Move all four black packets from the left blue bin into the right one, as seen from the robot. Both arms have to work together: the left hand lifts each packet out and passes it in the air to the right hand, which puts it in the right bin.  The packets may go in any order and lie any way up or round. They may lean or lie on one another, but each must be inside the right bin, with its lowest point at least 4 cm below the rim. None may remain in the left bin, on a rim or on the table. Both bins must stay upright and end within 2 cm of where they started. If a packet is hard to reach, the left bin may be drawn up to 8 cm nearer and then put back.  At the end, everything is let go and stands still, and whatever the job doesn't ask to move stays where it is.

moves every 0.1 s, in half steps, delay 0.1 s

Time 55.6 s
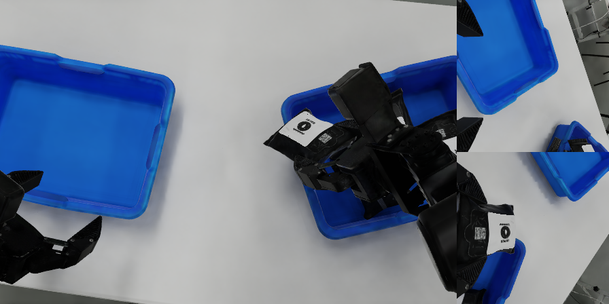C573 R530692311466585541579502561068e579622212 L445696294539572558582502443098e380610195

R524512508499522504490 L463532484498478498500
R521512505498520502490 L467530485498480498500
R526512510500522502490 L461524494500476498500
R526512510498522502490 L459530486500476498500
R515508504498514502490 L476518490500488498500
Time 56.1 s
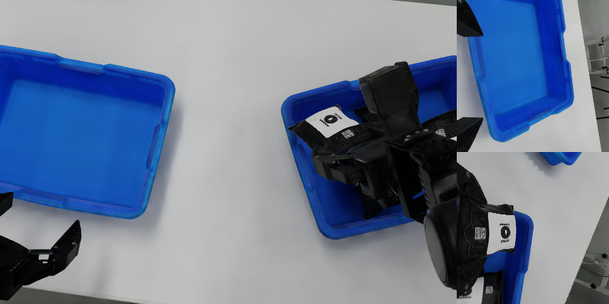C573 R538696314475585547591504542068e573626209 L435703292526571565593501463098e384613187

R509504507500512502490 L480518491498490500500
R513506506500512502490 L477514496500488500500
R513506504500512502490 L481516493500488498500
R513504504500510502490 L483514493500490500500
R509504505500508502490 L483512495500490500500
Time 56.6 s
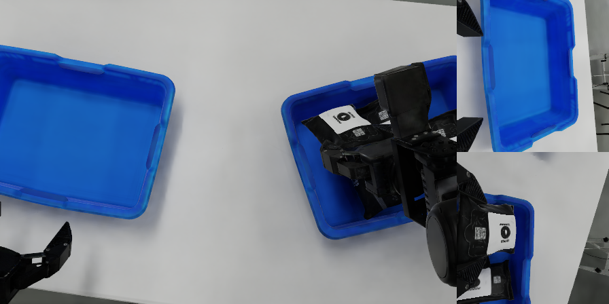C573 R542697315480585549595504532068e569627208 L430706291520571568596500472098e387614183

R509504505500508500490 L485512494500490500500
R507504505500508500490 L483512495498492500500
R509504503498508502490e505498503 L485510494498492500500
R506502501e511496502 L488508498
R509498505 L495506497
